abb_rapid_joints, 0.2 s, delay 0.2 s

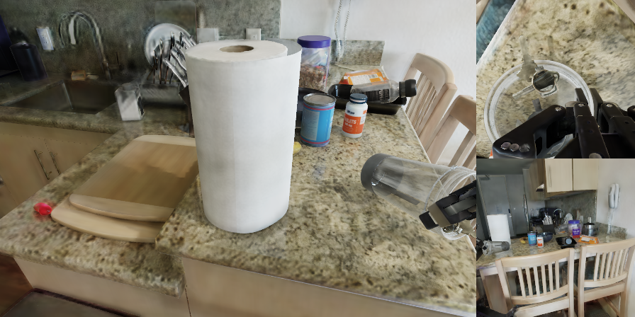R joints -14 -65 61 -162 46 135 19, 344 203 82, 48 -11 -87, 23 97 0, 10. Camera 258 589 369, 69 -50 -53, -60 -80 -3
MoveAbsJ [-14.3,-64.9,61.3,-162.0,45.6,134.7,19.3], vmax, fine, tool0;
g_MoveTo 9.8;

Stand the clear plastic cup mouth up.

MoveAbsJ [-29.6,-49.3,48.2,-141.4,34.3,107.1,12.7], vmax, fine, tool0;
g_MoveTo 0.0;
